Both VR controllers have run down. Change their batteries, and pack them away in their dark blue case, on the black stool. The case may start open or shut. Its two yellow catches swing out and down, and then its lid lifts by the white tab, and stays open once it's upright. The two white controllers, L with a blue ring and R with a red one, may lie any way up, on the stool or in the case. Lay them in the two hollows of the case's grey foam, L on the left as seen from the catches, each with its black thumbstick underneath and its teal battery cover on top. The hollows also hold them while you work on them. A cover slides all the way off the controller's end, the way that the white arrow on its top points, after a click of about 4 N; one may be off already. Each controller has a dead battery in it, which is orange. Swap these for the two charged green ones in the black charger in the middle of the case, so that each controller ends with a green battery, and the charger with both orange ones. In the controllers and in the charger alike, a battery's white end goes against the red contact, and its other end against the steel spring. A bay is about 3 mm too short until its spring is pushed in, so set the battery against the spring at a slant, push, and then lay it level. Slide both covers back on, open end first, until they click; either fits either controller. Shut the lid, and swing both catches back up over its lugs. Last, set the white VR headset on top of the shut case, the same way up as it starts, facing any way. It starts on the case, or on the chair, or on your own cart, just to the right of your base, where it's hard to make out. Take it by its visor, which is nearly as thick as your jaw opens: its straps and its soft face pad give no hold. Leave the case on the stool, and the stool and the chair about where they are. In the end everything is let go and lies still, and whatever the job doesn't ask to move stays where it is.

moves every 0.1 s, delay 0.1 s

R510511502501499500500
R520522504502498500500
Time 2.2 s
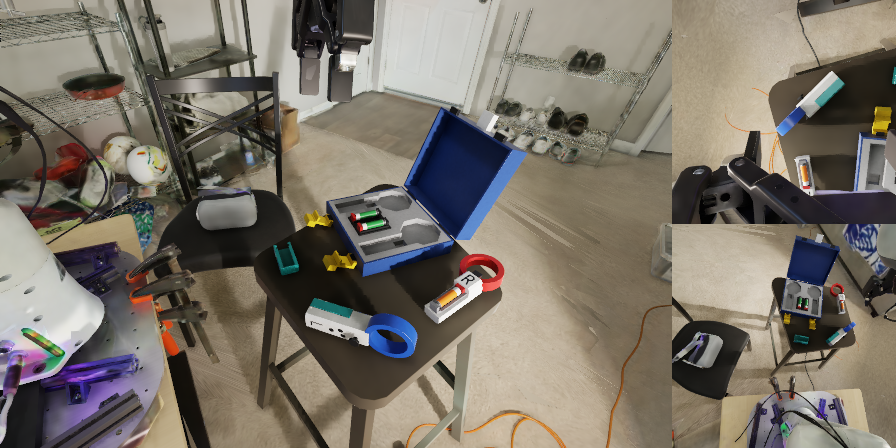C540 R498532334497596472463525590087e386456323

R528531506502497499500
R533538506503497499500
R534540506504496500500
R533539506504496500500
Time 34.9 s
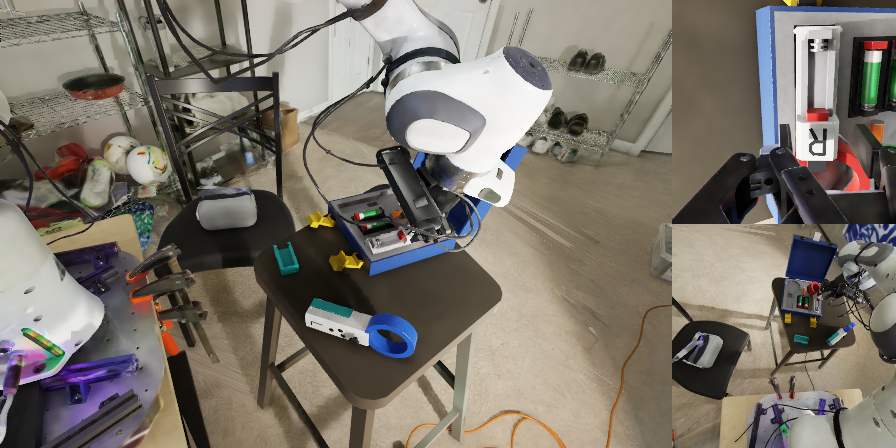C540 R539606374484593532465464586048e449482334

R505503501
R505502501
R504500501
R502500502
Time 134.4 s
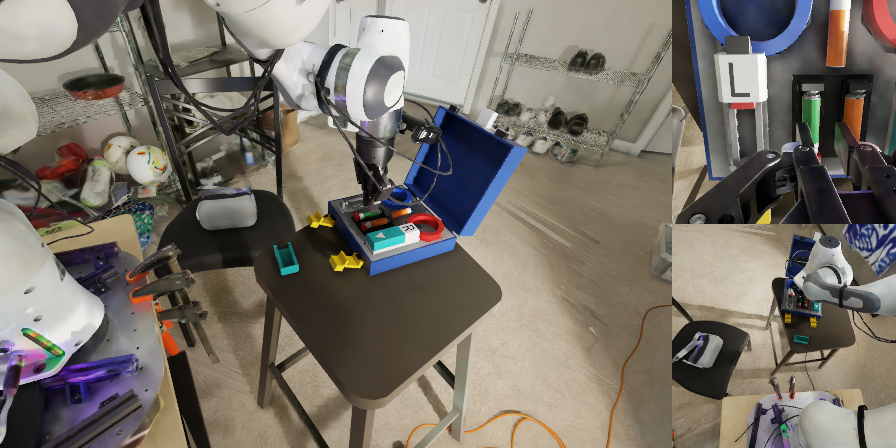C540 R522608395503600498539497408022e454490311

R499502504
R499502504
R499502504
R499502504
R499501504
R501500503
R501498502
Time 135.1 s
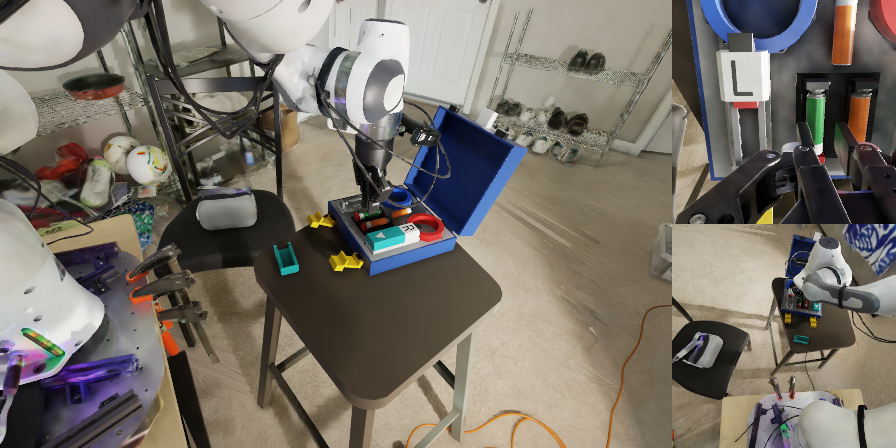C540 R521609396502600499539499408022e455491311

R501497501
R499497500
R499498499
R499499499
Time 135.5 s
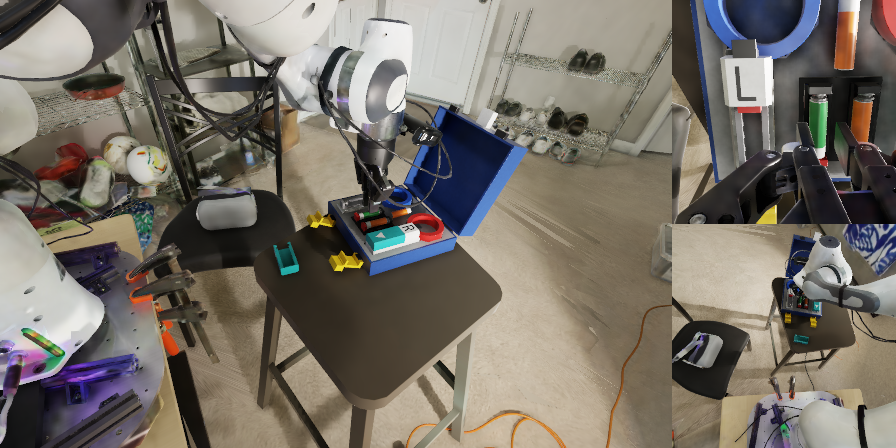C540 R522609397501600500539499408022e455492311

hold
hold
hold
R499503499
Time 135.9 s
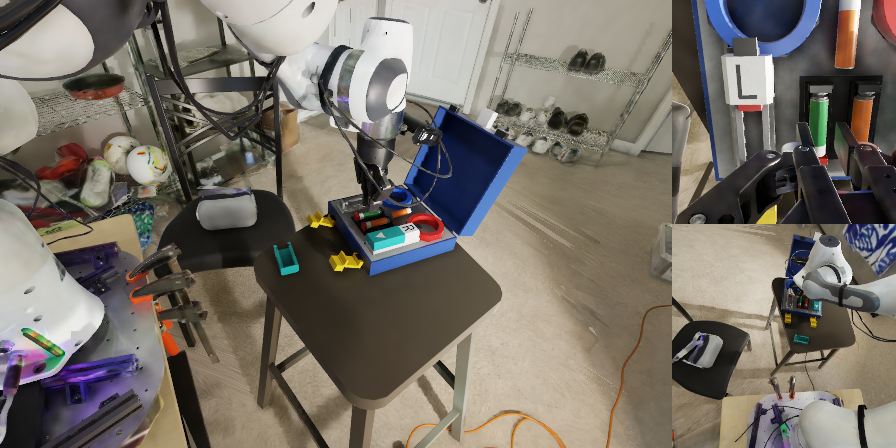C540 R522609397501600500539499408022e455492311

R499506499
R499508499
R500509499
R501510498
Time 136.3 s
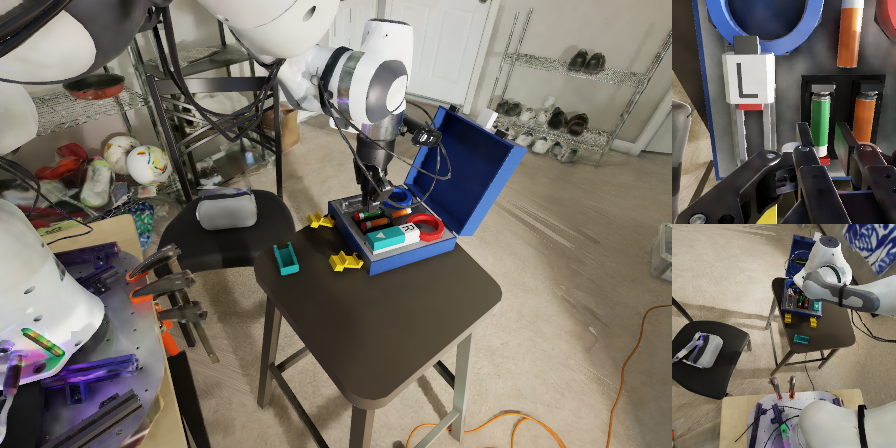C540 R521610397500600500539500408022e456492311

R502511498
R503511498
R503511499
R504509499
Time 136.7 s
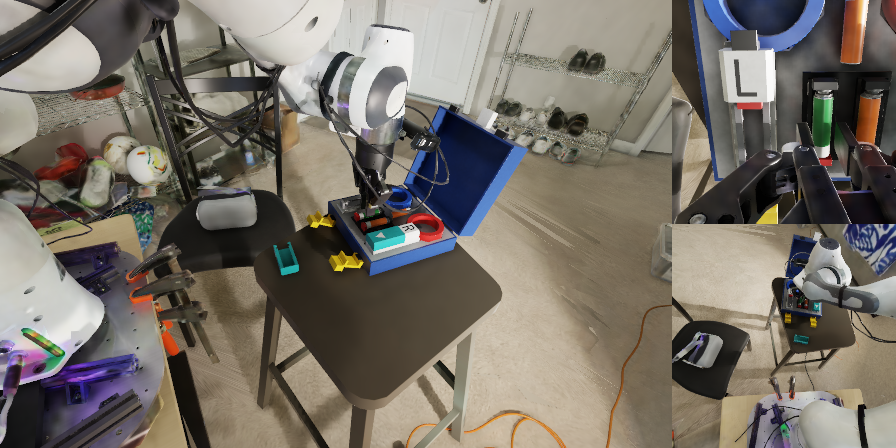C540 R520611396498600500539501408022e456493310

R505507500499499497500
R505506500499499497500
R506505500499499497500
R506505500499499497500
R506505500499499497500
R506504501499499497500
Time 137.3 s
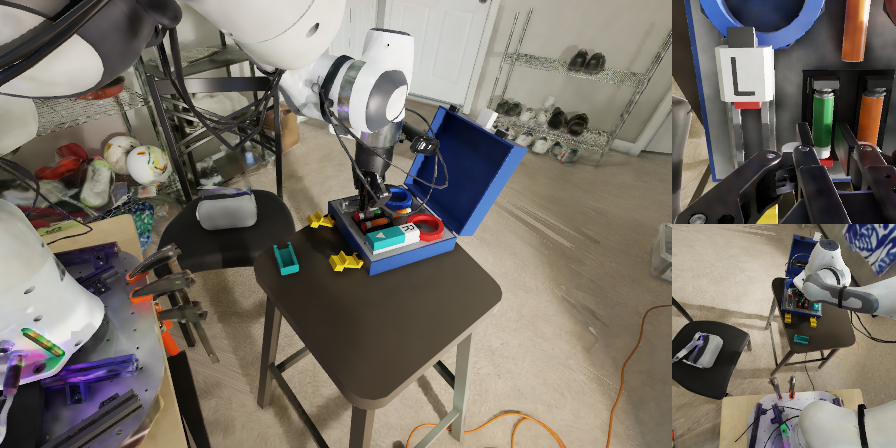C540 R520613396498600500539501408022e457494311

R505503502500499497500
R504501502
R502500501
hold
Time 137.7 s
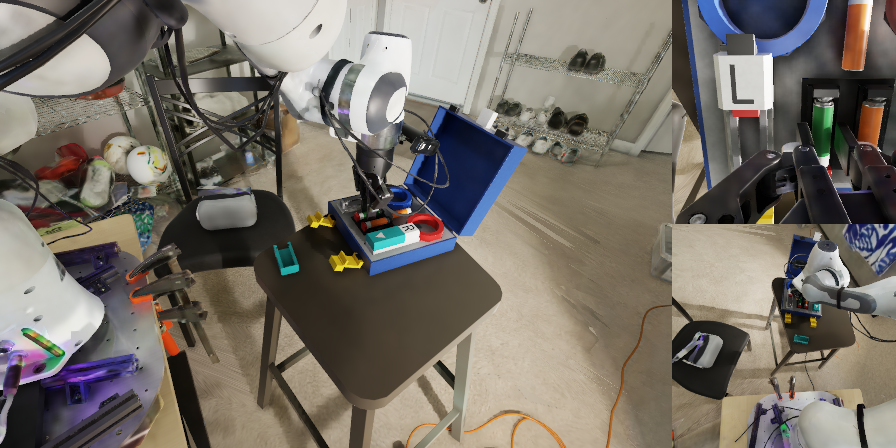C540 R521613396500600500541500409022e457494311

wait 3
R499498499
R499498499
R499498499
R499498499
R499498499499501500478
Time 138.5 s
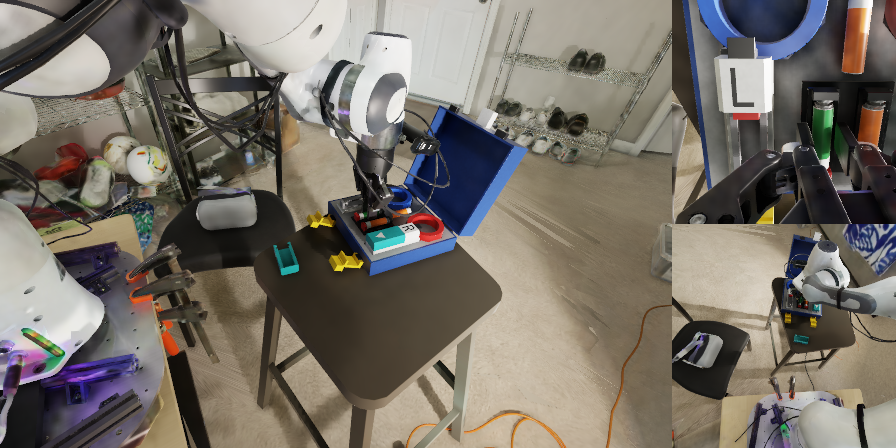C540 R522613396500600500540500408022e457494311

R499498499499501500478
R499498499499501500480
R499498499499500500487
R499498499499500500487
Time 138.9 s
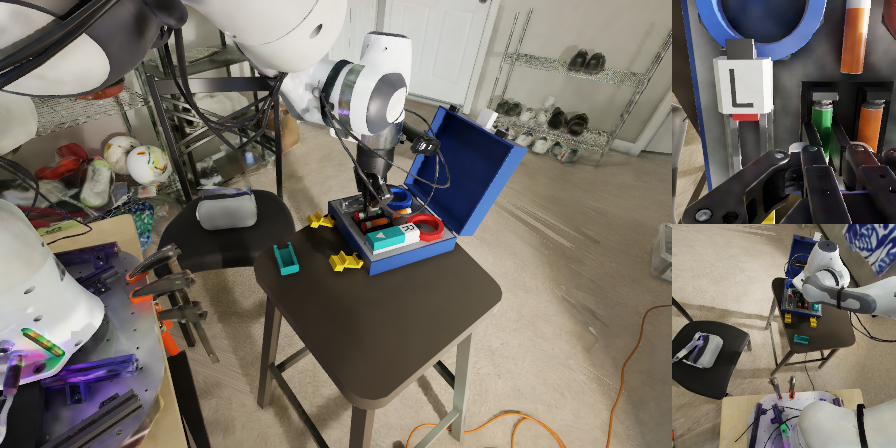C540 R522613396501600500539500408013e457494311

R499498499499500500487
R499498499
R499498499
R499499499
R499499500
R498485500
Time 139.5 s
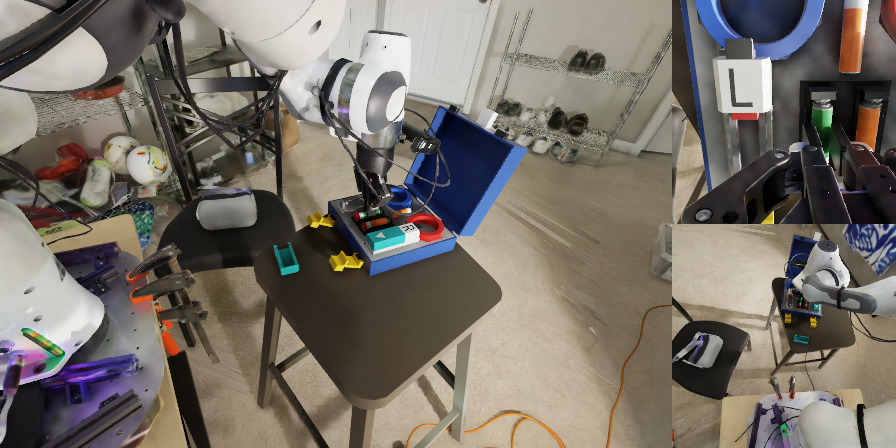C540 R522613396501600499539499408013e456493312

R498472500
R497464502501512502490
R496461503502523503490
R494472503503543506490
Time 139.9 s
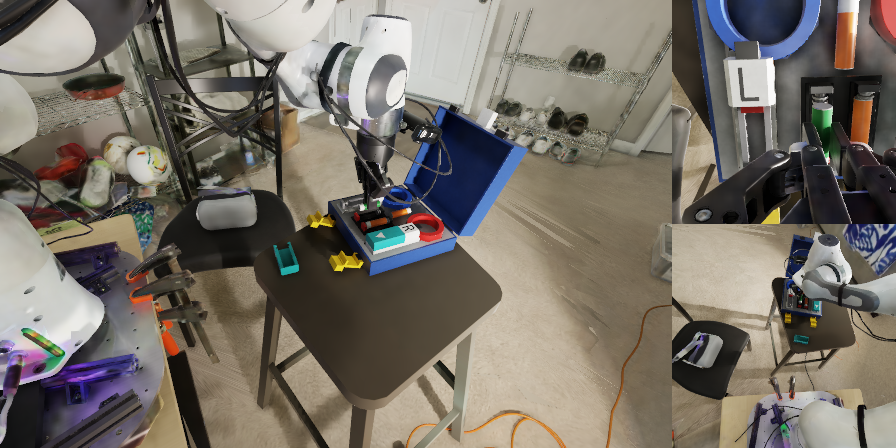C540 R522605398501600500531499405013e454490312

R492485504504558509490
R492494506506568510490
R493500507506572511490
R496503509508574509490e490486511
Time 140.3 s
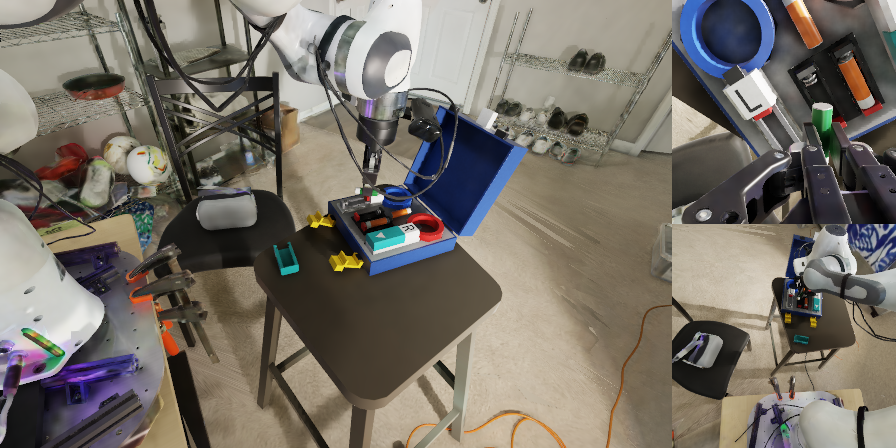C540 R520600399494600505468503405013e451485313

R497504511508575507490e486482513
R497503511508574505490
R496501510508574504490
R495501508509573502490
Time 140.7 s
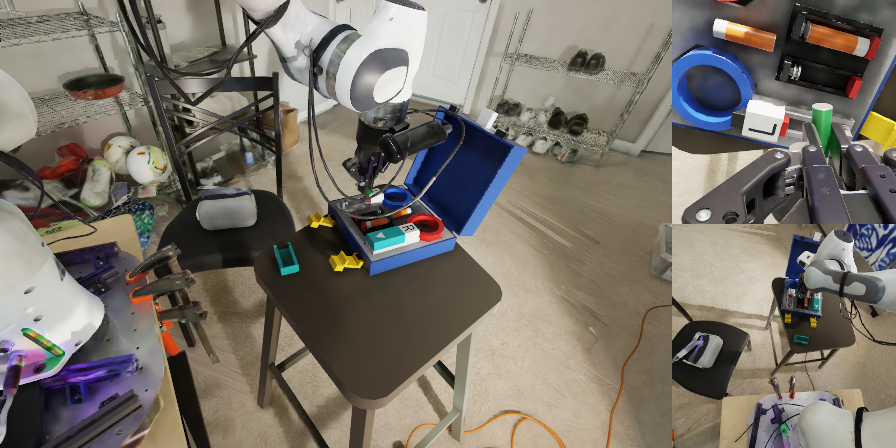C540 R519601403496598518411504455013e448481317

R495501506509572500490
R495501505509571498490
R494500505509570497490
R494499504508565496490
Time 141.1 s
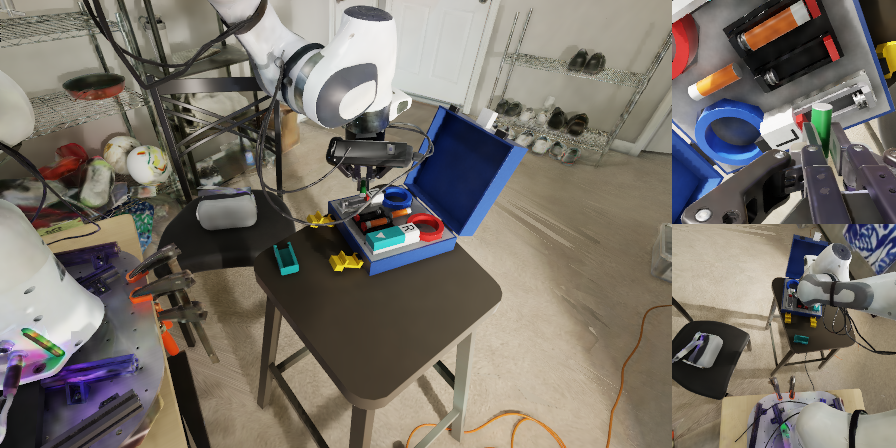C540 R518602406512596524404505528013e441475325

R494497503507550497490
R495496502506545497490
R497497500506535497490
R497503500506538497490
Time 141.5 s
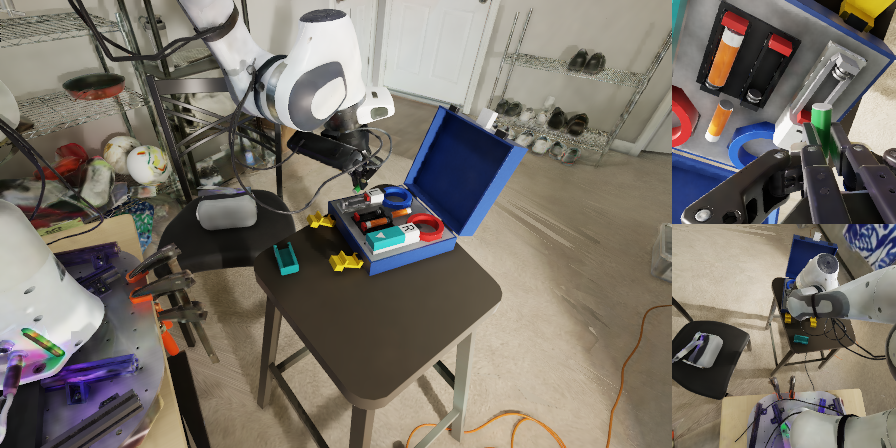C540 R517601407527594521430504571014e434470337

R495509501505538497490
R494511501504531498490
R494516502503519499490
R496521500502509500490
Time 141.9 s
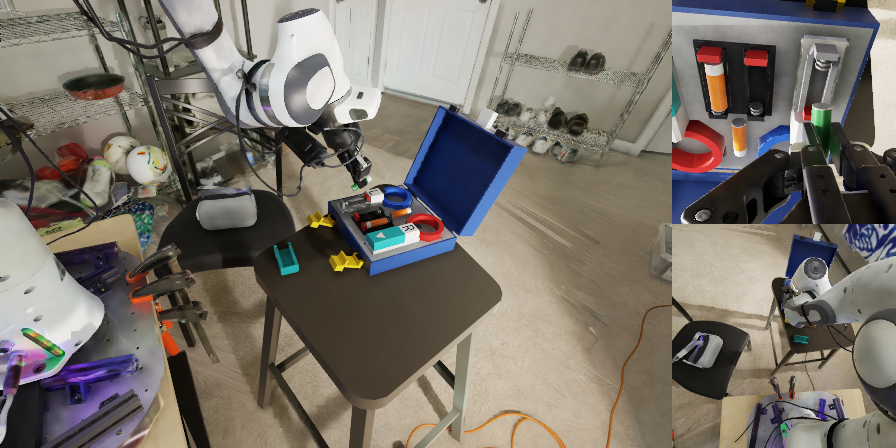C540 R517601409535592515458502591014e429468345

R498524496500503501490
R499526495
R499525497
R498522499
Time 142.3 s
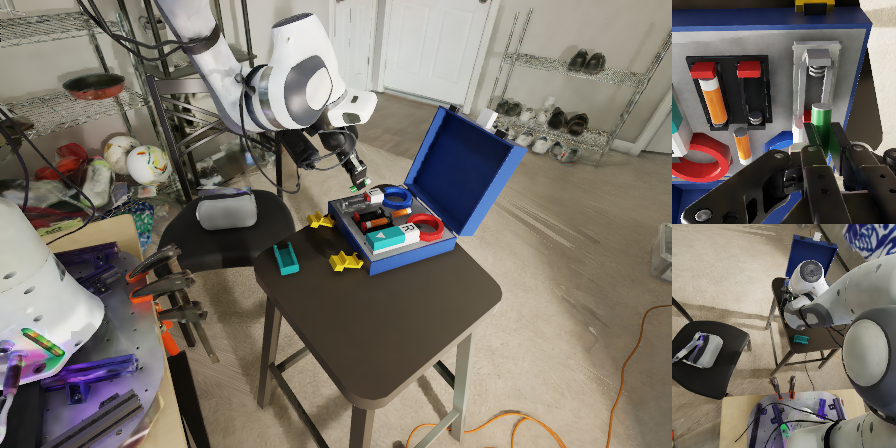C540 R517603407536592514462501593014e428469348

R498519500
R498517501
R499517501
R499517501
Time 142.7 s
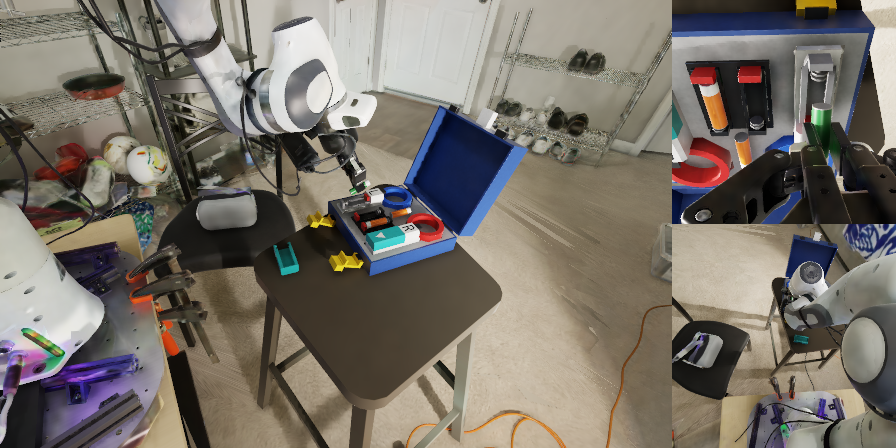C540 R516604407536592514462501592014e429470348

R499515501
R501511501
R503505502
R504501502
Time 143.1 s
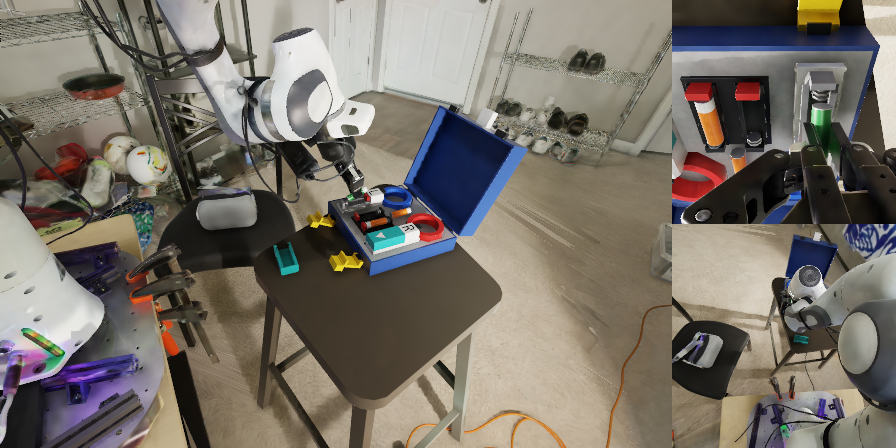C540 R515608407535593514460501592014e431471349

R503498501
R501498500
hold
R499499499
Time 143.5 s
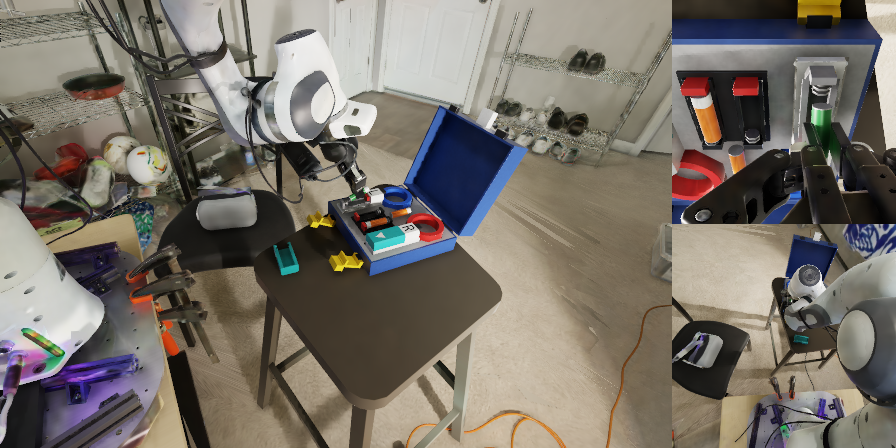C540 R516608408535593514460501592014e432471349

R499499499
R499499499
R499499499
R499499499
R499499499
R499499499
R499499499
R499499499
R499499499
R499499499
R499499499
R498501498
R498502498
R498504497
R498506497500501499490
R496506497
R494505498
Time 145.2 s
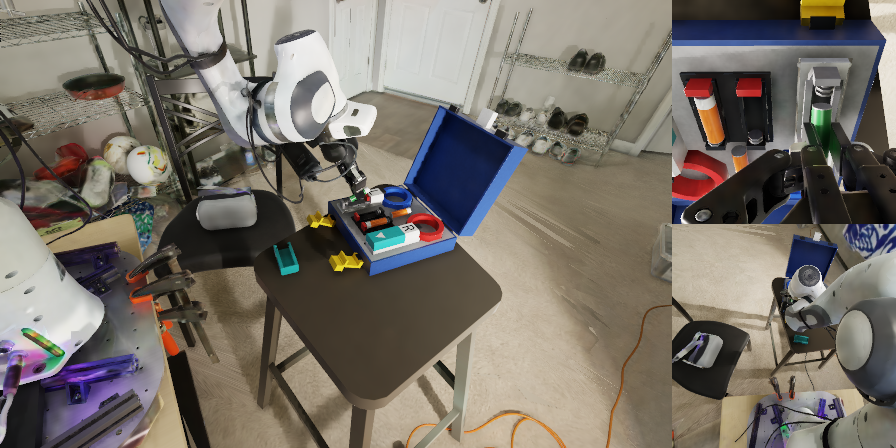C540 R516609407536593513461503592014e431472350

R493504499
R493503499
R492502498
R492501498
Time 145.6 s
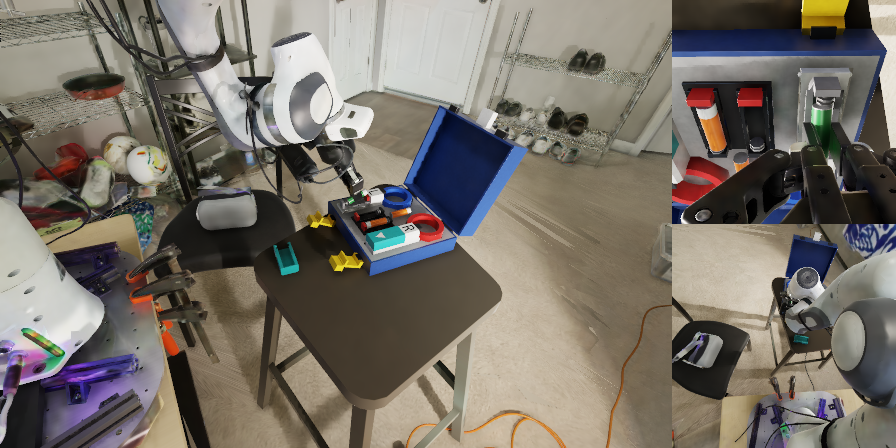C540 R515609406536592512461503592014e431471351

R492501498
R492501498
R493501498
R493501498
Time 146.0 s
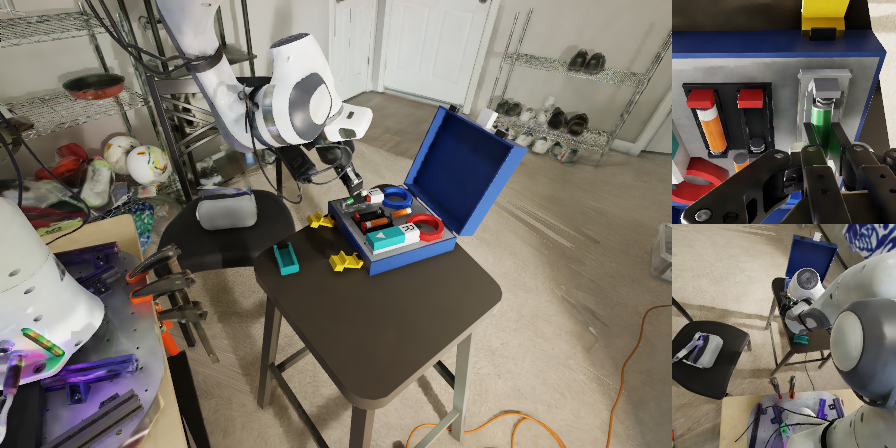C540 R515609406536592513461503592014e430471351

R493501498
R494501498
R495501499
R497501500
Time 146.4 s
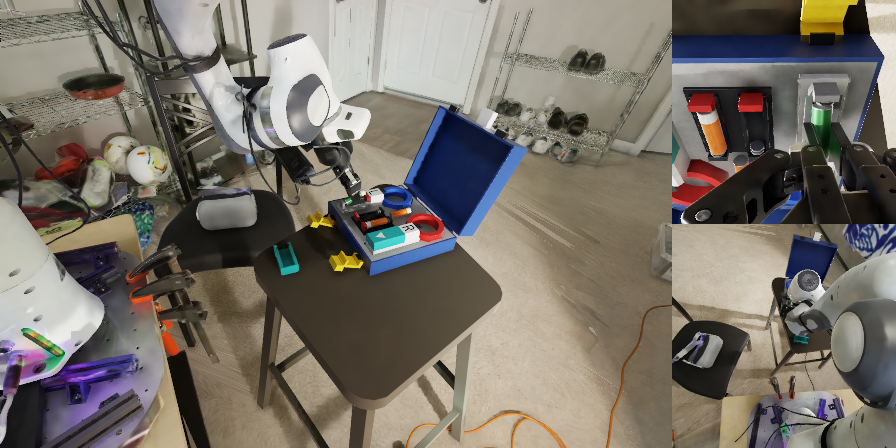C540 R514609406536592514461502592014e430471351

R498501500
hold
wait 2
R499502500498500505490
R499503500497500509490
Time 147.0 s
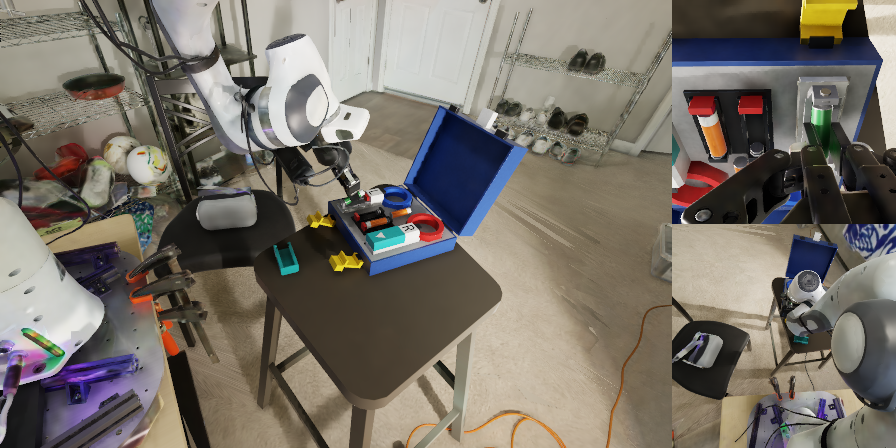C540 R513609406536592514461501592014e430471350

R500504500495500512490
R500505499493499514490
R500506499493498514490
R501507500494498514490
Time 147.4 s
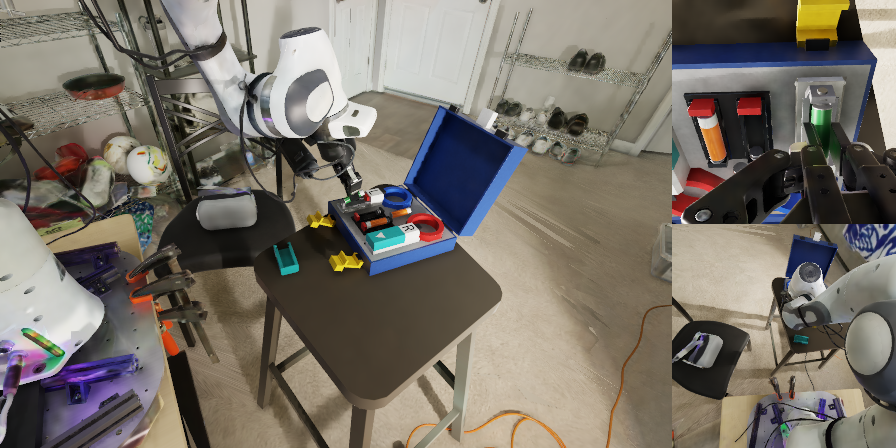C540 R513609406527596509462502593014e432471346

R501509501494498514490
R501511501495499515490
R501511501495499515490
R501511502496499515490
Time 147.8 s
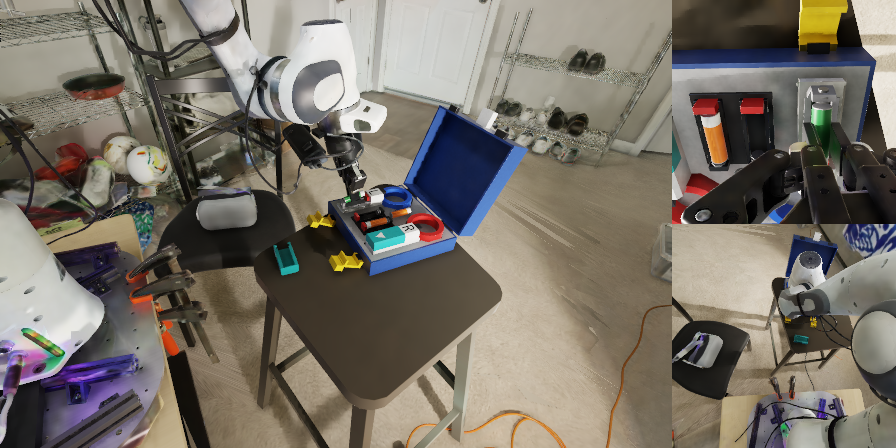C540 R514609406518598504462503593014e434472345

R502511502496498515490
R502511503496498515490
R502511504498499513490
R501511505499499511490
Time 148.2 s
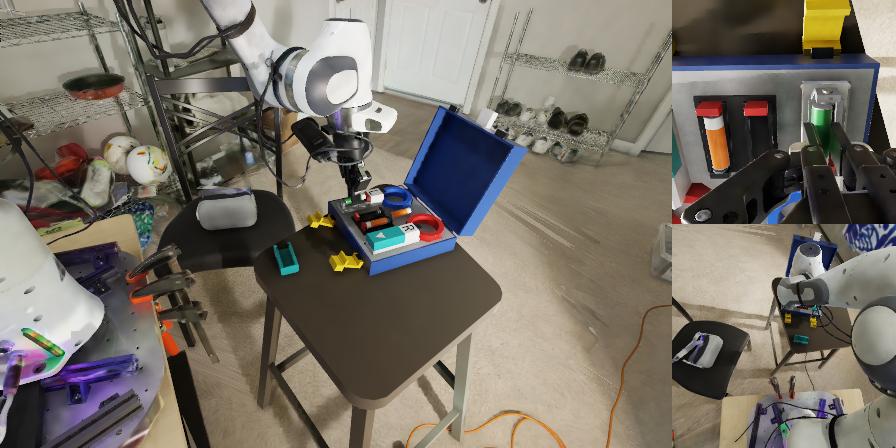C540 R514610405509600499462505592014e437474345

R501509505501499509490
R500507505501498508490
R500506505502498507490
R500506505502498506490
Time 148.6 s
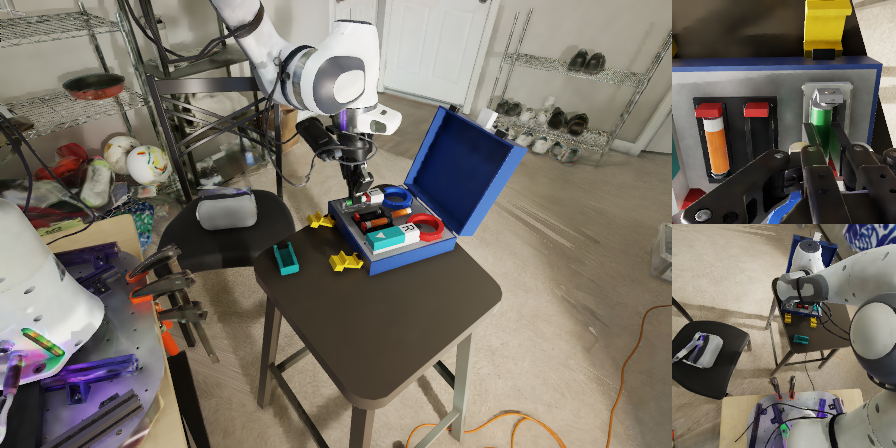C540 R514611405506600497462505592014e439475346

R500506505502499506490
R500506505502499506490
R500506505502499505490
R500505504501499504490
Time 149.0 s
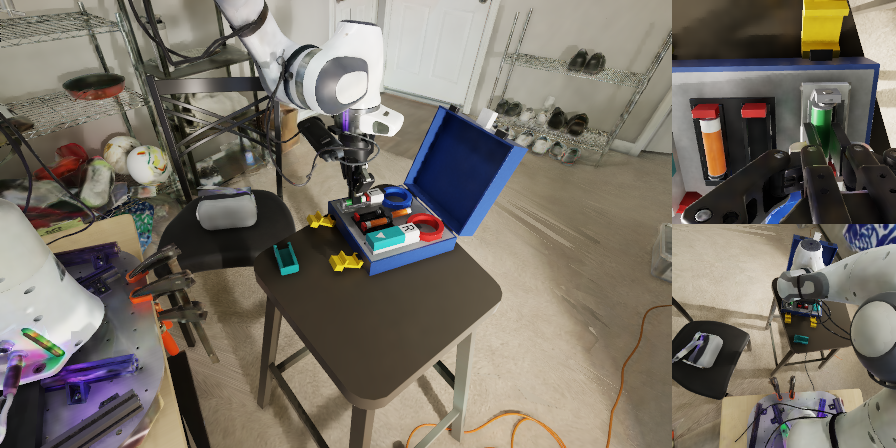C540 R514612406503600499462502592014e440476345

R500504501
hold
hold
R500502500
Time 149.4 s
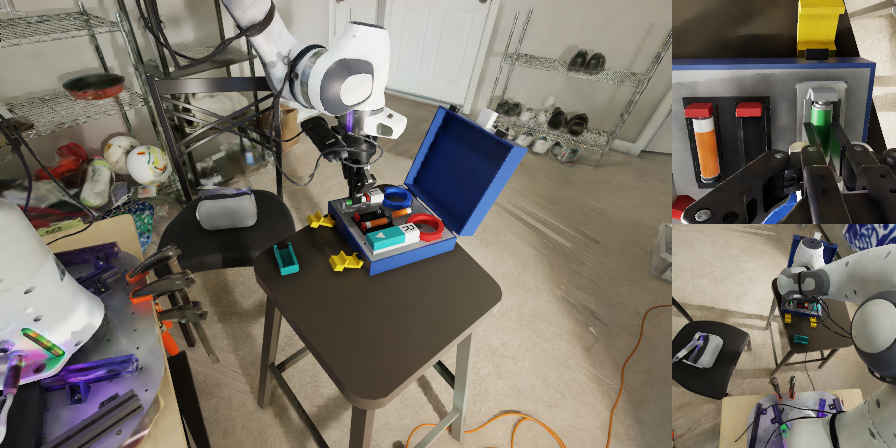C540 R514612406500600499461501592014e441477345

R500502500
R500502500
R500501500
hold
R500501500500500499514
R500501500500500499509
R500501500500500499509
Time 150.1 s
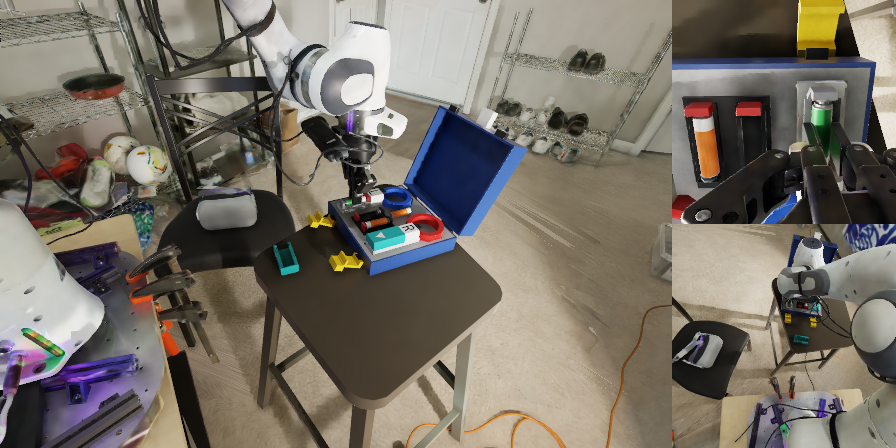C540 R514612406500600499461501592021e441477345

R501500499
R501500498
hold
hold
